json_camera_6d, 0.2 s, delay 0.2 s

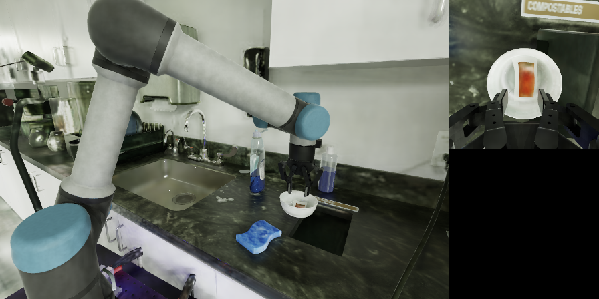R 237 129 708, 1 96 28, 86 14 -49, 41. Camera 410, -1 -96 -28
{"arm": {"position": [0.237, 0.129, 0.708], "rotation": [0.513, -0.244, 0.823, 0.858, 0.137, -0.495], "gripper": 0.041}}

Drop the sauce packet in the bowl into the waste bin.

{"arm": {"position": [0.241, 0.143, 0.713], "rotation": [0.515, -0.246, 0.821, 0.857, 0.135, -0.497], "gripper": 0.041}}
